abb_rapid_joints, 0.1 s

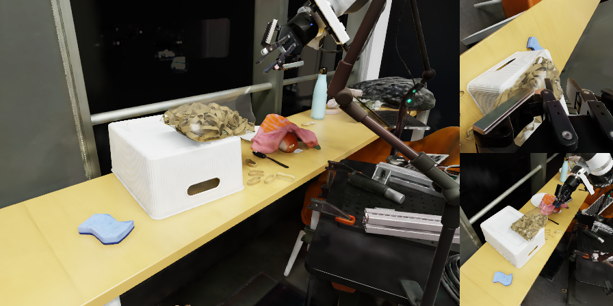R joints 27 -15 -34 -144 67 135 -9, 522 70 352, 42 70 -57, 54 31 78, 25. Camera 231 794 430, 44 -82 -38, -88 -47 0
MoveAbsJ [26.6,-14.9,-33.7,-144.0,67.4,135.5,-8.9], vmax, fine, tool0;
g_MoveTo 25.4;

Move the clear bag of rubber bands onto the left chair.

MoveAbsJ [23.7,-0.6,-41.7,-132.4,69.3,115.7,3.9], vmax, fine, tool0;
g_MoveTo 25.8;
